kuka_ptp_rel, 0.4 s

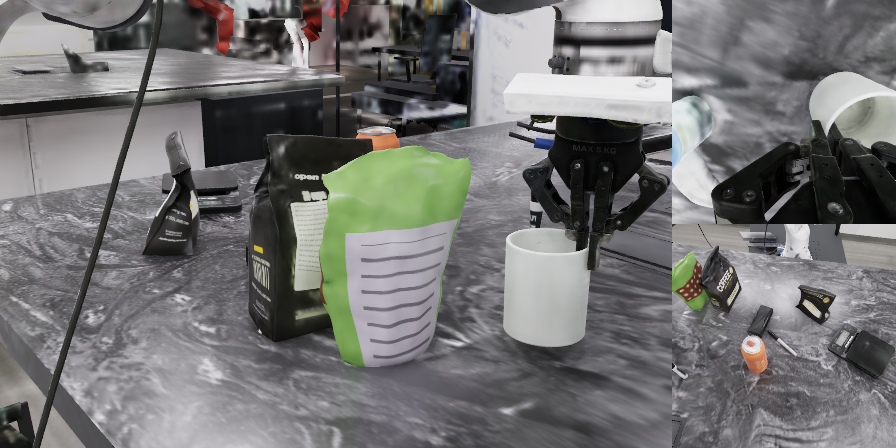R joints -30 35 -28 -71 17 103 -71, 476 -544 109, 2 -1 -100, -23 97 -1, 7. Camera -184 -829 354, 70 65 -30, 68 -73 0

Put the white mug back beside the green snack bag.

PTP_REL {A1 0.82, A2 -3.17, A3 -1.51, A4 -5.82, A5 -0.87, A6 2.07, A7 -1.53}
GRIP(0.4)
